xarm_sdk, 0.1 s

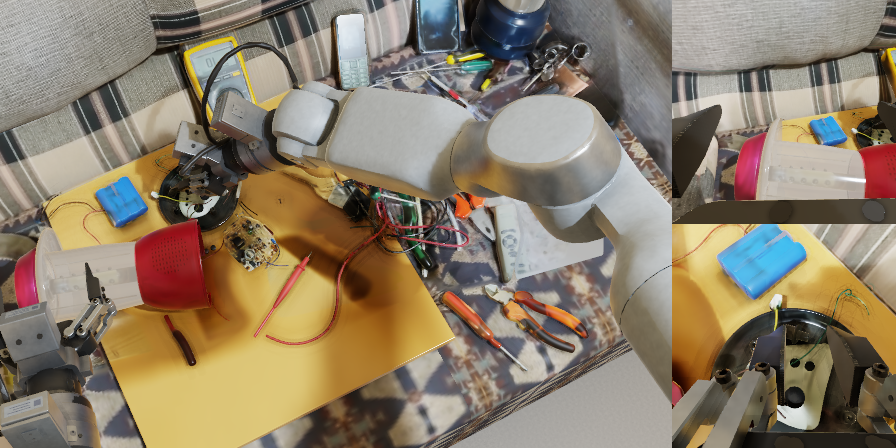R 687 26 42, 41 56 -72, 81 -58 1, 29. L 534 215 238, 94 -13 -30, -15 -99 -2, 98. Camera 123 51 1076, 35 -18 -92, -45 -89 0
right.set_servo_cartesian([686.8, 26.3, 41.7, 179.5, -43.8, 54.6])
right.set_gripper_position(246)
left.set_servo_cartesian([534.1, 215.2, 238.2, -175.7, -72.3, -12.6])
left.set_gripper_position(850)

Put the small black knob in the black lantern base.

right.set_servo_cartesian([674.9, 4.7, 51.2, 180.0, -44.9, 46.1])
right.set_gripper_position(242)
